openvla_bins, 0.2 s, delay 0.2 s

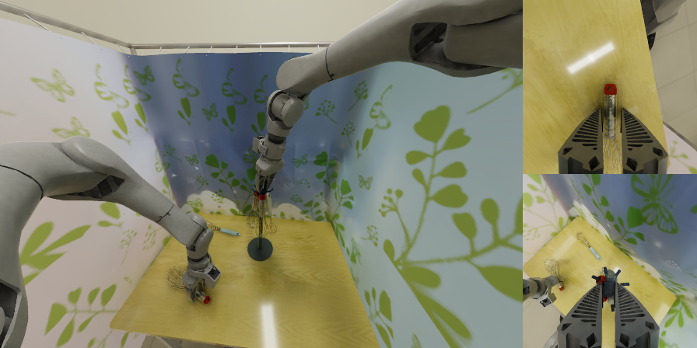R 5 61 621, -17 72 67, 80 -29 52, 26. L -272 507 622, -19 90 40, -41 30 -86, 41. Base. Camera 775, 0 -87 -50

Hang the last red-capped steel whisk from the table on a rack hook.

128 128 128 128 128 128 43 127 128 128 129 128 128 33 128 128 128
